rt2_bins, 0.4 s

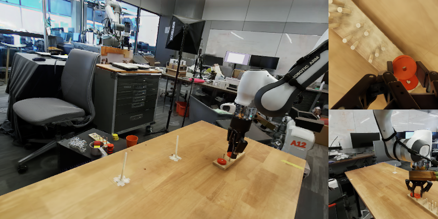R 572 -109 53, 0 0 -100, -70 72 0, 36. Camera 355 609 419, 62 -72 -31, -72 -68 14

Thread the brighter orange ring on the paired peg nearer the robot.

0 128 128 122 128 128 128 254
